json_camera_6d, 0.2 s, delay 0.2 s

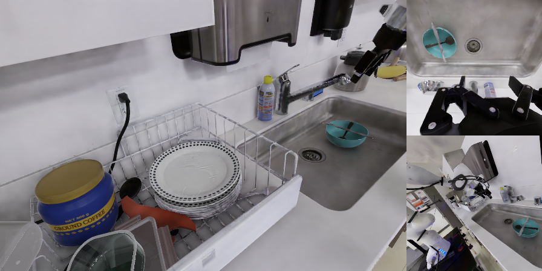R 513 -186 735, -12 66 74, -81 37 -46, 88. Camera 519, -9 -84 -54
{"arm": {"position": [0.513, -0.186, 0.735], "rotation": [0.574, 0.651, -0.497, -0.811, 0.366, -0.456], "gripper": 0.088}}

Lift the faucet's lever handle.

{"done": true}
